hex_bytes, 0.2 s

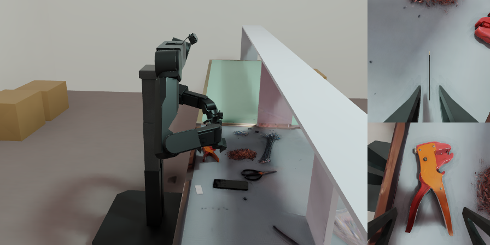R 135 751 1638, -3 87 50, 100 0 7, 99. L 194 764 1902, 28 82 -50, -88 0 -48, 27. Base. Camera 798, 0 34 94, 100 0 0

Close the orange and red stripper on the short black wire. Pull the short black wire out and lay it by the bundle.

7F87FC8068077FE81001A7E58107FF8047F6802BB4800800800
